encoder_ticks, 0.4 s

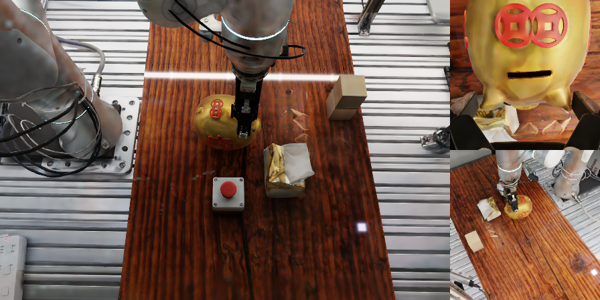R joints 23 -1 -7 145 -1 57 -157, 394 -2 114, 1 0 -100, 10 100 0, 91. Camera 354 -372 803, -1 38 -92, 100 2 0
2311,2033,1968,3703,2037,2700,261,91

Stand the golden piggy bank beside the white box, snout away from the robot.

2310,2021,1967,3709,2039,2715,259,94
